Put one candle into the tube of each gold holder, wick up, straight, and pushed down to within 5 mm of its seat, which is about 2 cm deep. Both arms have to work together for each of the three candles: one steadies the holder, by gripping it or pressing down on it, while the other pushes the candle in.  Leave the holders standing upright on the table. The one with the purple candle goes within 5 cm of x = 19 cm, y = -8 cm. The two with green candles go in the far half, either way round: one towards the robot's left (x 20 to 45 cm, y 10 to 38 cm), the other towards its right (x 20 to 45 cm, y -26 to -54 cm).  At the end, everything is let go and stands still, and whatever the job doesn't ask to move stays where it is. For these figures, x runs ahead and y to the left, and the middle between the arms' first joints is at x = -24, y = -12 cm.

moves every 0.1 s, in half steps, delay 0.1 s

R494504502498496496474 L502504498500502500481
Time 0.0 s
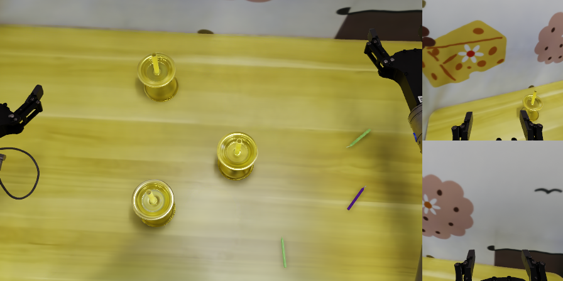C571 R565674352487524596599502512070e572702222 L424676331529527592596499471070e429704206

R488508507495494492474 L504510494500502500481
R483518511489490483483 L505522488500506500488
R475524514484484475500 L509528481498508500500
R467530518480478467500 L512540473498510500500
R461536521477474462500 L518544469498514500500
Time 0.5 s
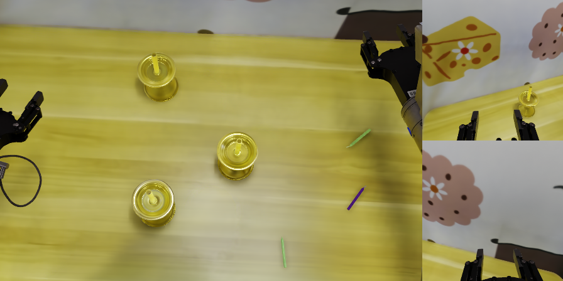C571 R560679354482535592597490522045e579699227 L426679329533526591594500466052e429703202

R459538519475472458500 L518552465496514500500
R463538517475472458500 L516552465496514500500
R467538512477472458500 L517552463498514500500
R470538508477472458500 L515552461498514500500
R474540504477472458500 L517552459498514498500
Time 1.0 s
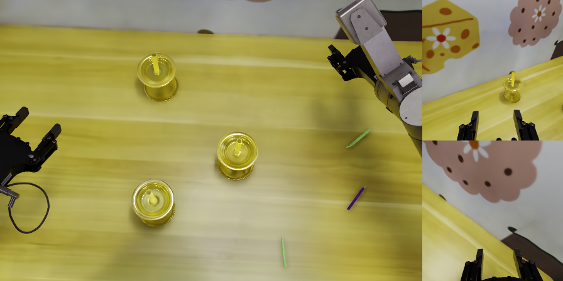C571 R549691357478562575580467551045e595684243 L431690320545527585588500453052e429702192

R480538501479472457500 L517552459498512500500
R486538495479470457500 L517552459496512500500
R491536493479470459500 L519552459496514498500e487480459
R503532488479470459500 L519550459498514498500e483478457
R509530481481468459500 L521554456498514500500
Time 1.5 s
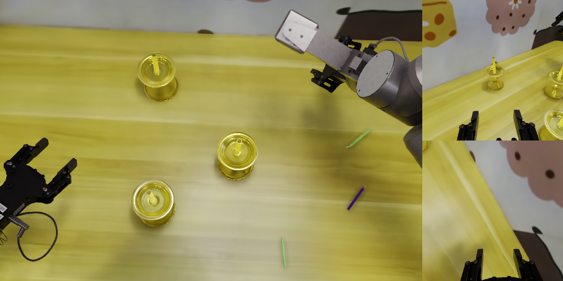C571 R543703354486583554548458577045e601665256 L436701311555526579582500443052e429698182

R518528477481466459500 L523550454498514500500
R524530474481466461500 L523548456498512500500
R532530474483466461500 L525548458498510498500e487478465
R534532470483466461500 L527550458498512498500e482476467
R536536467481464463500e499444516 L529552456496512500500
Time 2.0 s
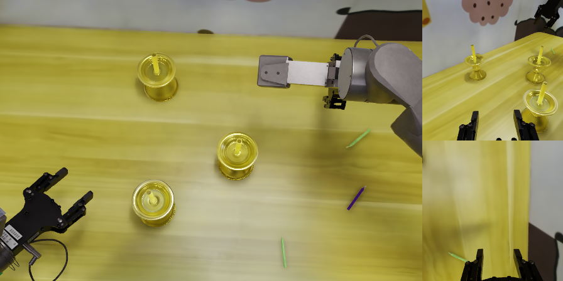C571 R548712346502593537507463593045e601651263 L442712300564526573575501434052e428694175

R540538467482462465500e499444514 L531548458498512498500
R550536472485462465500 L535546459500512498500
R552540470483460465500 L538548463498510498500e485482481
R554546470484460467500 L544546469498510498500e483484485
R556550472484460469500e498468506 L552548470500512498500
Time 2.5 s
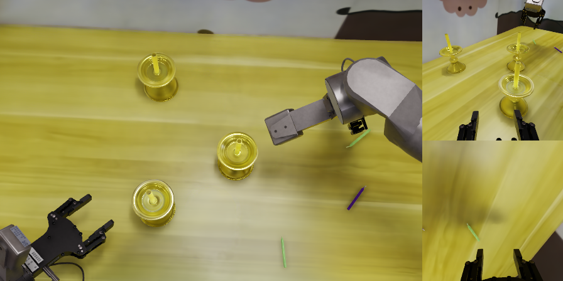C571 R559723338520595526464483592045e601642265 L450722291571525566568500427052e427691170

R548542475486466475500e498464506 L547538481500510498500
R541528485492472478500 L541530489500506498500
R524516492495482488500 L528516498
R514514493495488492500 L520512499e488498501
R508504499498494496500e494480506 L508506499e484496501
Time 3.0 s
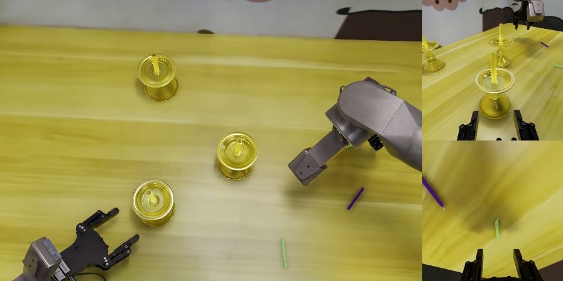C571 R568731333531592523441499581045e601638266 L459729288574524562564500423052e427691169

Re494480506 L506506496
R500494506 L502502498
R500496504
hold
hold
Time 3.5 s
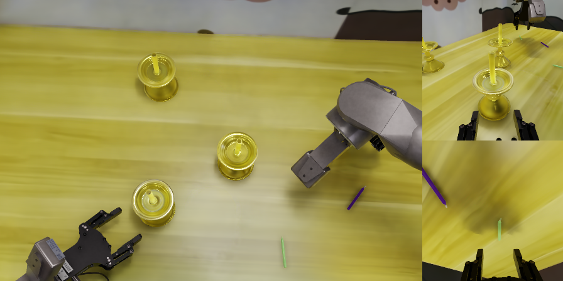C571 R569732333531592523440501580045e601636267 L460730288575524562564500423052e426690169

hold
R498504500500500500474 L504502502
R496508500500500500474 L506504506
R496512498500500502483 L509504509
R498516496e490486507 L509504511
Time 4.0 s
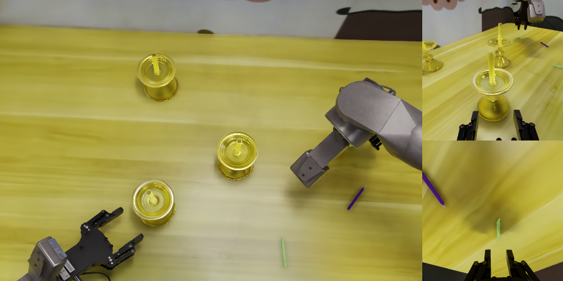C571 R568732333531592523440500580021e600636267 L461730288575524562564500423052e426690170

R498516496e489482509 L509504511
R500508502500498498500 L509504509
R498508502 L509504509
R498512498 L511504509
R496514496500498500500 L509504511
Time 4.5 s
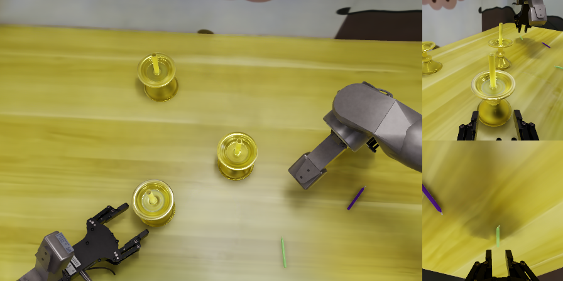C571 R568735333530592523440500580020e598634268 L463731291575524562564500423052e426692171

R496514496e488490507 L509504511
R496514496e486488507 L509504511
R500508500500498498500 L511504509
R498510502 L509504509
R496512500 L509504509
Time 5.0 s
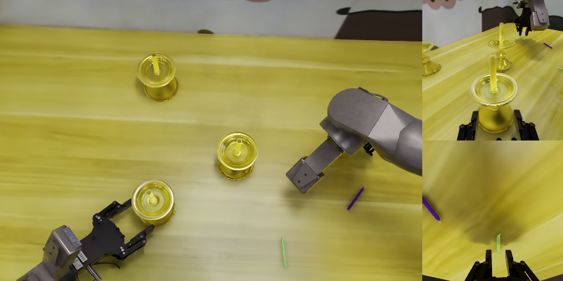C571 R567738332530592523439500579020e596634269 L466732293575524562564500423052e427693173

R498516496 L509504511
R500516496 L511504511
R500514498 L509504511
R500512498 L509504509
R500512498e494496502 L507502508
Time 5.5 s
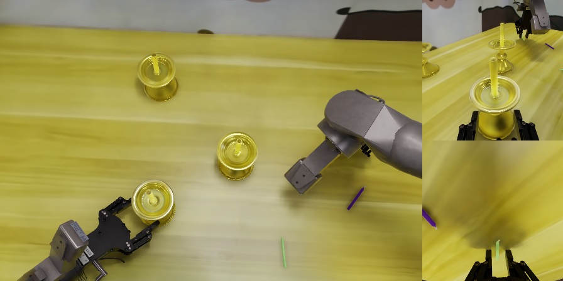C571 R567740332530592523439500579020e595635270 L468733295575524562564500423052e428694175

R500512498e494494502 L502502504
R500506500
R502506500
R500500500 L500500500
hold
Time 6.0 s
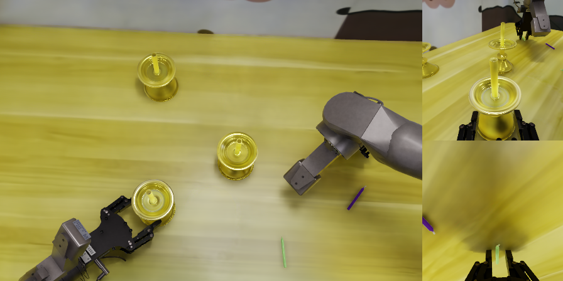C571 R566742332530592524439500579020e594635270 L468733295575524562564500423052e428695176

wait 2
R502502500 L509500507
L515498515
R502504502500500500491 L521498517500500498495
R502506500500500500491 L521498517500500500495
R500508498500500500491 L515500511500500500486
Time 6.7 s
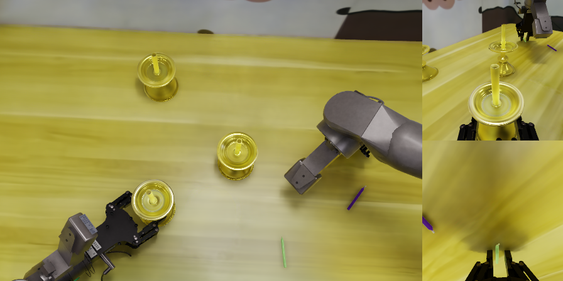C571 R567742333530592523439500579014e594635270 L471733298575524562564500423050e429696177

R500510498 L511496507500500500488
R500508500500500500491 L504498504500500500475
R500506498500500500494 L504498502500500500481
R500506498 L502496502500500500488
R500506498 L502498502500500498490
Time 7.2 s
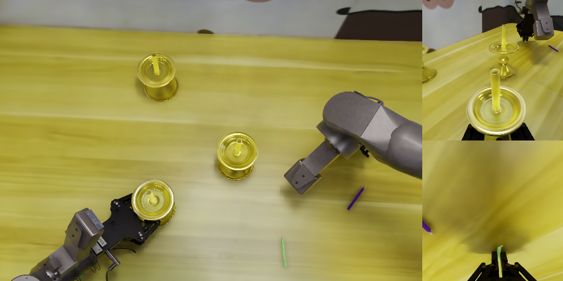C571 R567743333530592524439500579003e594635271 L473733299574525562564500423030e430697178

R500506496 L502498502500502500490
R500504496 L502498500500502500490
R500504496
R500506496
R500504496
R500504496
R488496499498502504498 L498496502
R478488500497502508498 L494496506
